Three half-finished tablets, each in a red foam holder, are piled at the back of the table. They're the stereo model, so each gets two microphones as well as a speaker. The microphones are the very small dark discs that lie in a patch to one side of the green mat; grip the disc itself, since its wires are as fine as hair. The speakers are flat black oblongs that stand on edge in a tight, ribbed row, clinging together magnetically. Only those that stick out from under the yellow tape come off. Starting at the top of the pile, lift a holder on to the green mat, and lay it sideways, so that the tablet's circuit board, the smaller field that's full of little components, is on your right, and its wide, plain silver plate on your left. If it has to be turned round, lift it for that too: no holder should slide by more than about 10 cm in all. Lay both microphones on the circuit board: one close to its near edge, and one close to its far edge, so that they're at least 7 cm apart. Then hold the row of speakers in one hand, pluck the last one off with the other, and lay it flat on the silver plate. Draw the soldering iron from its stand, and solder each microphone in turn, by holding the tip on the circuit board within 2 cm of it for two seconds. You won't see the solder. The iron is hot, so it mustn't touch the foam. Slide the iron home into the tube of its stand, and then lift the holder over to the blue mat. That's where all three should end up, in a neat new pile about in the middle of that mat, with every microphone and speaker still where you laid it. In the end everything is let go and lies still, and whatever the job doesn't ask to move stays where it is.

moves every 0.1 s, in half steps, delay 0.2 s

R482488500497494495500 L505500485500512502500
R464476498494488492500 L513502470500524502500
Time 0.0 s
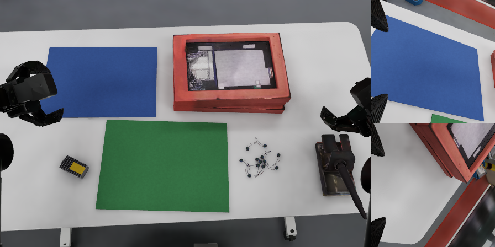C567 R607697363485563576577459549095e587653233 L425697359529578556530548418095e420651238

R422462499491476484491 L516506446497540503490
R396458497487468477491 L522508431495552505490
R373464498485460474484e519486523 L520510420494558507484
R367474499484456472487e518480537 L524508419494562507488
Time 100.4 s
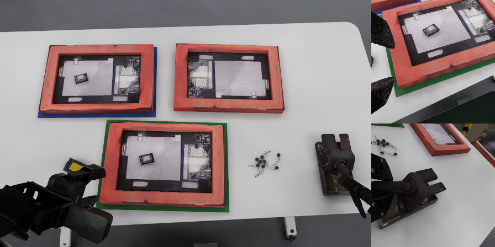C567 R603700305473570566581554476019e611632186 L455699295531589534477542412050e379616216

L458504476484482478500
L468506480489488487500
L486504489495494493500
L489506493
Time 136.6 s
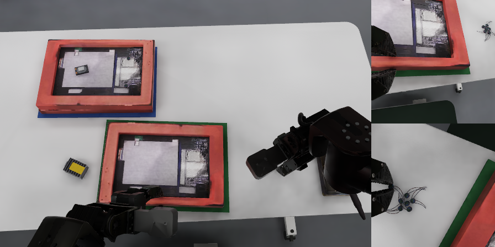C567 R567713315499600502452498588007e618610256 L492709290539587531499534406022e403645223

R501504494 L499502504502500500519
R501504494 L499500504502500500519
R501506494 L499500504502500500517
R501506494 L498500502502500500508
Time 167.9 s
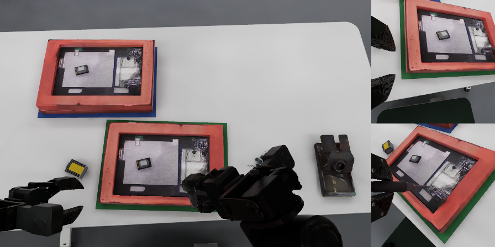C567 R508686290452587515551541424019e593653217 L447699290544585530499534406040e373599212

R500506500e537480525
R504506501
R502504500
Re523486515
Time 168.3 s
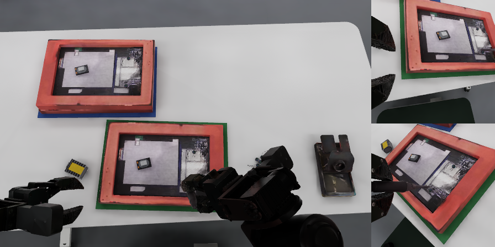C567 R508687290452587515551541425019e597650220 L447699290544585530499534406040e373599212

R502504500e528482521
R504506501
R500500500
hold
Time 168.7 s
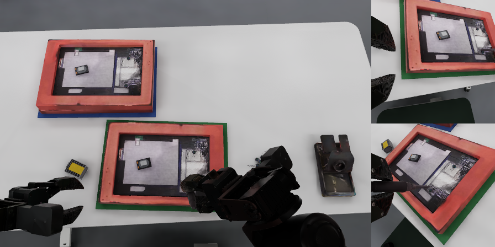C567 R508687290452586515551541425019e599648222 L447699290544585530499534406040e373599212

hold
hold
R502502500
hold
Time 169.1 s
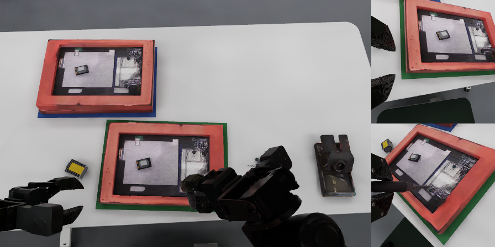C567 R508687290452587515551541425019e600648223 L447699290544585530499534406040e373599212

hold
Re512490509
Re512490509
hold
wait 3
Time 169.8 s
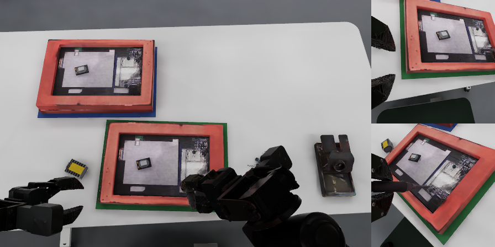C567 R508687290452587515552541425019e601647224 L447699290544585530499534406040e373599212

hold
hold
hold
hold
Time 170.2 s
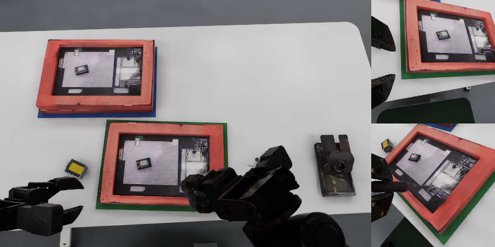C567 R508687290452587515552541425019e601647224 L447699290544585530499534406040e373599212

hold
hold
hold
hold
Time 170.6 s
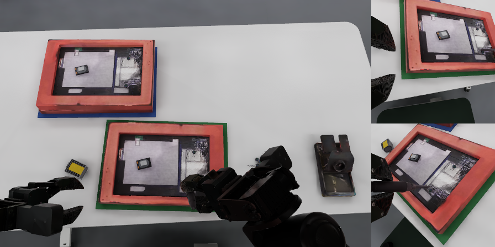C567 R508687290452587515551541425019e601647224 L447699290544585530499534406040e373599212

hold
hold
hold
hold
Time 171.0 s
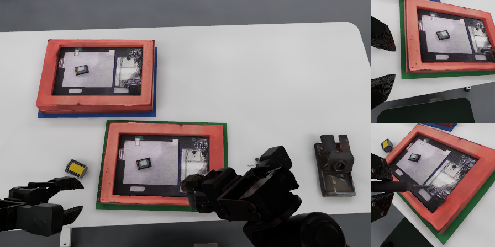C567 R508687290452587515551541425019e601647224 L447699290544585530499534406040e373599212

hold
hold
hold
hold
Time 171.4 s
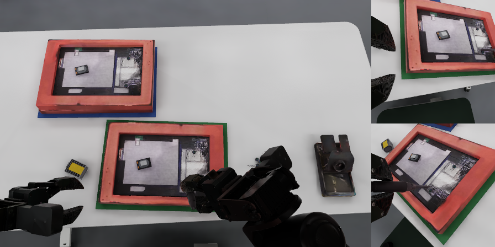C567 R508687290452587515551541425019e601647224 L447699290544585530499534406040e373599212

hold
R502482509
R505462515
R515464559
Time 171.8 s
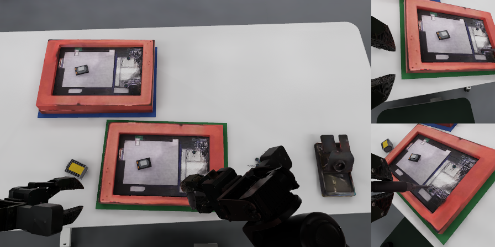C567 R508686290453587513552539424019e601646227 L447699290544585530499534406040e373599212

R529474601e521468570
R534496596506504501490e525464561
R526510565507502497490
R506520520
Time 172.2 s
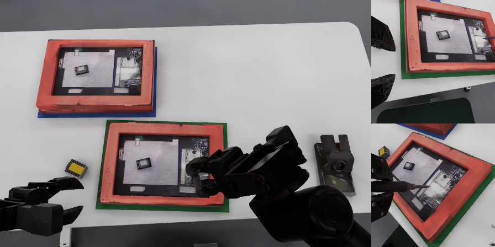C567 R513683304452586515550541424019e603644233 L447699290544585530499534406040e373599212

R499518506
R494512499e512488509
R495508497e514484511
hold
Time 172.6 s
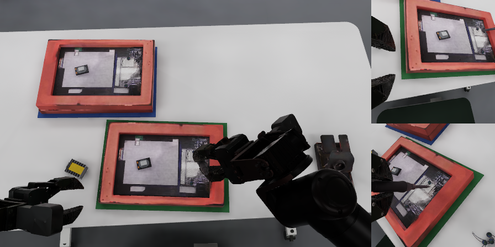C567 R513687307452587515551541424019e604642236 L447699290544585530499534406040e373599212

hold
hold
hold
hold
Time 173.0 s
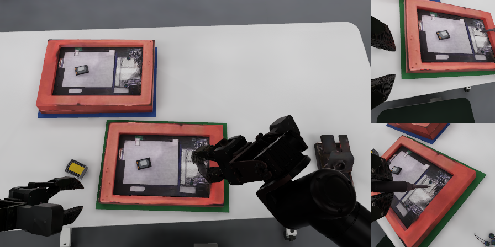C567 R513688307453587515551541425019e606640237 L447699290544585530499534406040e373599212

hold
hold
hold
hold
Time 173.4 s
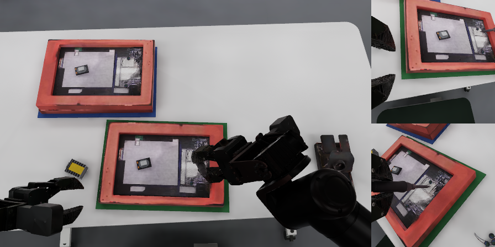C567 R513688307453587515551541425019e606640237 L447699290544585530499534406040e373599212

hold
hold
hold
hold
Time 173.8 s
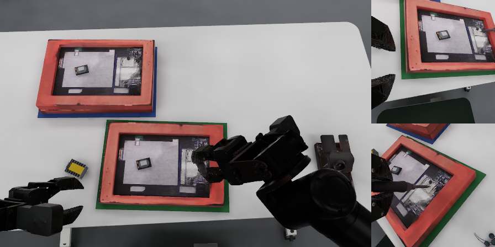C567 R513688307453587515551541425019e606640237 L447699290544585530499534406040e373599212

hold
hold
hold
hold
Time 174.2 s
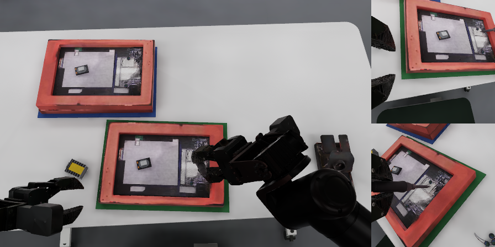C567 R513688307453587515551541425019e606640237 L447699290544585530499534406040e373599212

hold
hold
hold
hold
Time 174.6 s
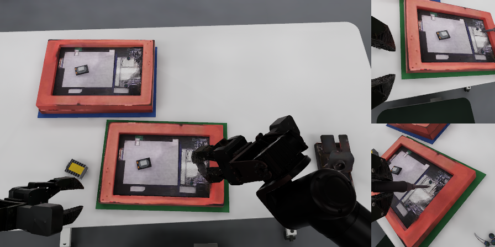C567 R513688307453587515551541425019e606640237 L447699290544585530499534406040e373599212

hold
hold
hold
R502478500 L524500501
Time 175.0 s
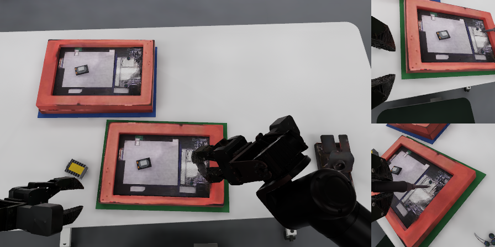C567 R513688307453587515551541425019e606640237 L447699290544585530499534406040e374600212

R504454499 L547498502
R546454488511494498490 L593490505
R592466482520490494490 L623488509
R630494468522488486490e614386431 L650484509504502493500
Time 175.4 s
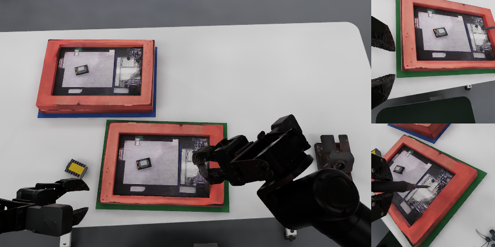C567 R515682305452586516553543427019e611635235 L453701290541586530498533406040e378610212

R635502463523488487490e612350429 L650486509503502495500
R642508460522488484490 L636488506
R641510456520486484490 L622488503
R640514453518484482490 L585490503
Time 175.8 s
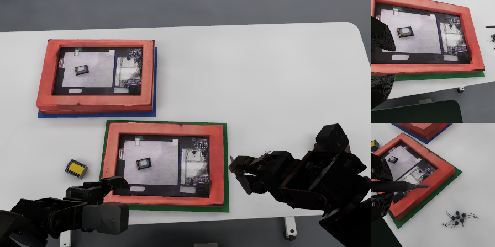C567 R543681299456585529561552440019e628601228 L482699291543585531499534406040e392636216

R647518447519480480490e468226560 L559494501
R665522441519482478490e453302526 L526498502
R666518447517486479490 L510498500
R645514457518488486490
